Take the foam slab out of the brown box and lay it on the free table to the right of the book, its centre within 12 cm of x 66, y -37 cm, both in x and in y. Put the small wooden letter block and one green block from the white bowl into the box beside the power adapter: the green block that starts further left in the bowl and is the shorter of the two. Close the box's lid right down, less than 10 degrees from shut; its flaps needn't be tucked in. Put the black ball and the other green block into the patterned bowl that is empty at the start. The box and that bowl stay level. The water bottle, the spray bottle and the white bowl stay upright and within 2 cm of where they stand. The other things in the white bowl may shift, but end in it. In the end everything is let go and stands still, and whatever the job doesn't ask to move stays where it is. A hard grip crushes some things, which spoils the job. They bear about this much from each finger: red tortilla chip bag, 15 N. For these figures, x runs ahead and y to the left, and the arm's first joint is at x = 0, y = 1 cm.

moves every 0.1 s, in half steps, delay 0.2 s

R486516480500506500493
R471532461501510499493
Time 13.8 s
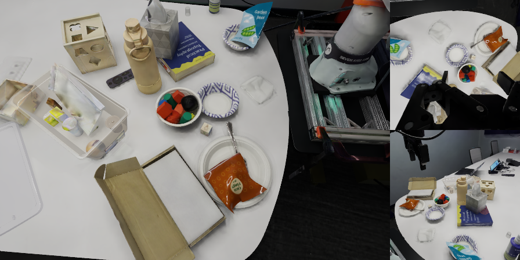C563 R545563385492596474480473406088e669508388

R469534456501510499495
R462542444501514499491
R455546436500516500491
R449550428500518500491
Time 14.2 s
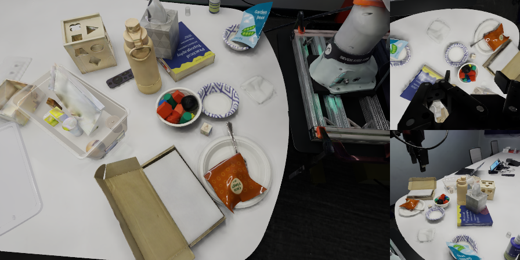C563 R543566382492597475478474406081e668507387

R463538443499514499500
R463540443500514497491
R457540440499516499491
R449548431499520499493
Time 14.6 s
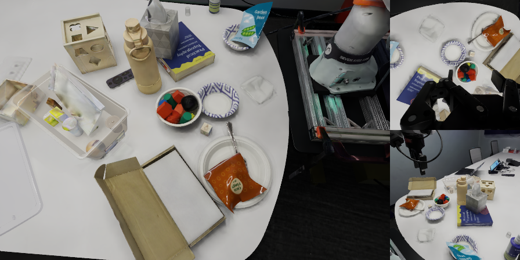C563 R537574373491597477471476408071e663504386

R462538444499516499500
R461540441499516499490
R458542439499516499490
R454548429499518499492
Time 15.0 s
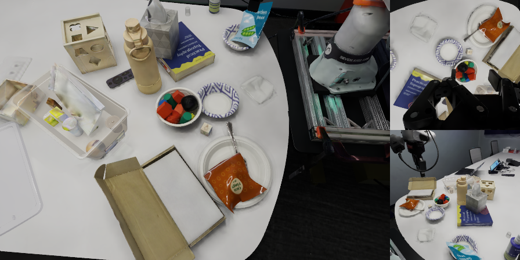C563 R531580366490597479464476410061e657501385

R463538443499514499500
R460540440499514499491
R455540436499516499491
R448544426499518499493
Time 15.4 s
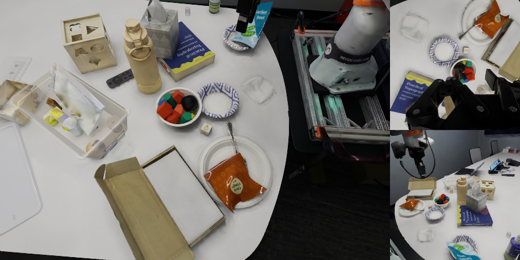C563 R526587358489597480458477412051e650498383

R458532439499514499500
R455534436497516497490
R451536435497518497490
R445542427499520499493
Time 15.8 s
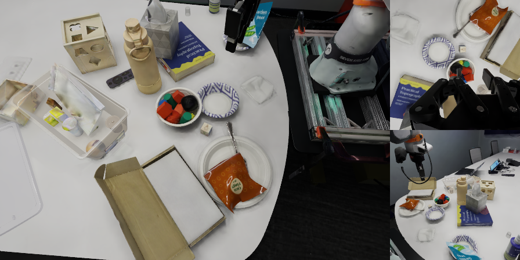C563 R520593351488598482452479415042e642495382

R454534440499514499500
R452538443501514499492
R446542446504516498492
R439548442507518501494
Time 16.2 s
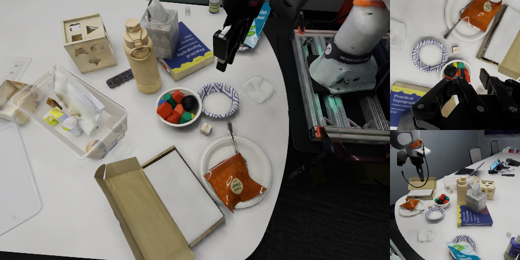C563 R516599343487598483446478418033e633493381

R451538453504514501500
R446544452506514503494
R442548454510514504494
R436554448513516506493
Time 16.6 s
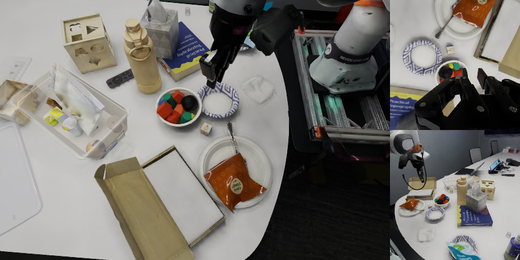C563 R510606335485598487440481422025e621493379

R449542455507514504500
R446548452509514505494
R440552457513516506494
R432558453516516509495
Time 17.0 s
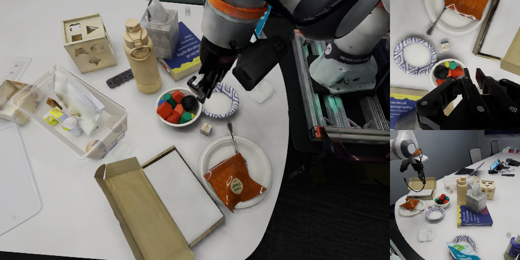C563 R504613330482598494437484424019e610493378

R445546456509514505500
R445552456512514505500
R442556456517514508500
R438562458526516510500
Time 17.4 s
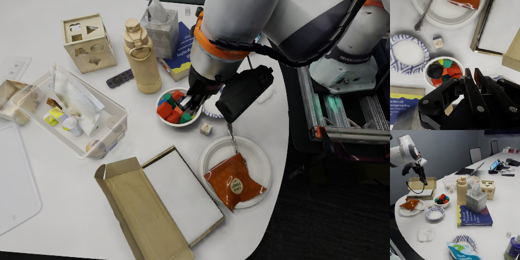C563 R497621325477597504433487427013e593497380

R434570457528518511492
R430574459529518513492
R426574460531518514494
R427572462531518514500
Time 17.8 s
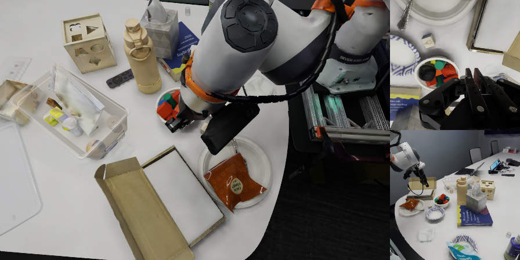C563 R490630319473595516429491430008e579504378

R430564464529516513500
R436554470525514511500
R442542475522512512490
R449530482518510510494
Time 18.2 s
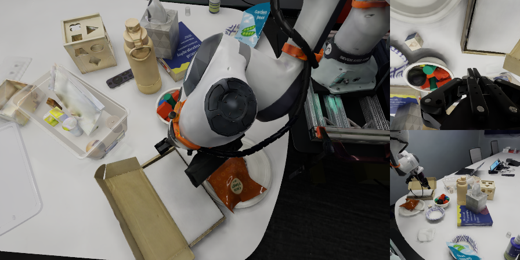C563 R483641314469590531425497434005e567514370

R457522485516510509495
R464516489515508508500
R468512490513508506500
R473510492512506508500
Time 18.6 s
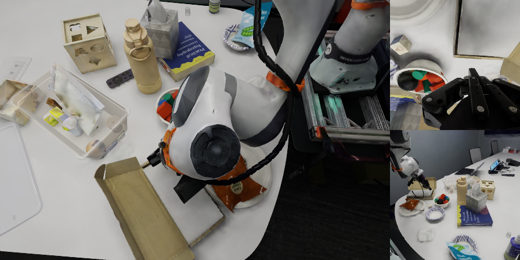C563 R478647312468587538422499437000e561523363

R474508493512506508500
R477508493512506508500
R478506494510506507500
R480502495509504505500
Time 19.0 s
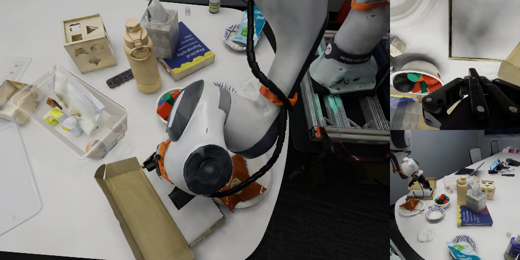C563 R475650310468585542421500439000e559527360

R483498498509502505500
R486494501506502505500
R490492502506502505500
R490490502506502505500
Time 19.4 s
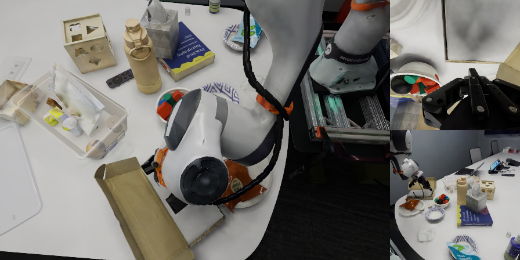C563 R474651309467584544420500440000e558530358

R490490502506502505500
R493492502504502504500
R497496500
hold
